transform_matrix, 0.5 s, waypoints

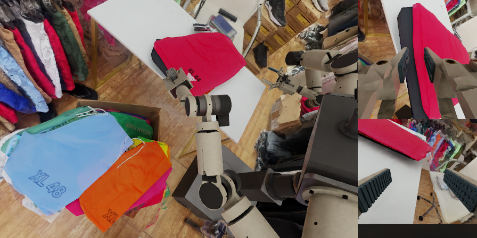R 222 -450 285, 94 1 -34, 13 -93 34, 76. L 593 0 299, 40 -66 -64, -27 -75 60, 23. Camera 516 493 914, -9 -49 -87, -75 -53 38
right matrix: 0.309 0.134 0.942 0.222 0.361 -0.932 0.014 -0.450 0.880 0.336 -0.336 0.285; gripper: 0.076
left matrix: 0.875 -0.270 0.403 0.593 0.070 -0.752 -0.655 0.000 0.480 0.601 -0.639 0.299; gripper: 0.023

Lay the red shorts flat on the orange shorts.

left matrix: 0.874 -0.271 0.404 0.595 0.069 -0.752 -0.655 -0.033 0.482 0.600 -0.639 0.276
